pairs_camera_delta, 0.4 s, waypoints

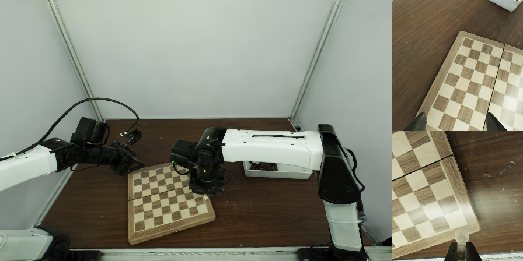R 31 202 610, 0 67 74, 100 7 -6, 12. L -209 106 657, 60 24 76, 61 48 -63, 60. Camera 656, -1 -78 -63

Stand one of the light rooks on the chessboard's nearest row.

R: position x=-6 y=+14 z=+1 rotation rx=+1.4 ry=+1.5 rz=+0.1 grip=-12 | L: position x=+0 y=-1 z=+0 rotation rx=+0.3 ry=-0.4 rz=-0.3 grip=-1
